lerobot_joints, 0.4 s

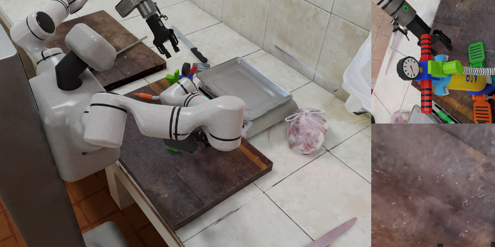R joints 54 59 -141 -127 -119 -62 59, 317 -138 109, 35 21 -91, -52 85 0, 61. L joints -50 -65 92 69 68 91 -50, 393 122 289, 12 -72 -68, -36 61 -71, 42. Camera -221 -833 1010, 42 60 -68, 82 -58 0
{"right_j1.pos": 53.6, "right_j2.pos": 59.2, "right_j3.pos": -140.9, "right_j4.pos": -127.0, "right_j5.pos": -119.4, "right_j6.pos": -62.4, "right_j7.pos": 58.9, "right_grip.pos": 98, "left_j1.pos": -50.0, "left_j2.pos": -64.9, "left_j3.pos": 92.2, "left_j4.pos": 69.0, "left_j5.pos": 67.6, "left_j6.pos": 91.0, "left_j7.pos": -50.2, "left_grip.pos": 67}

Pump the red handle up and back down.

{"done": true}
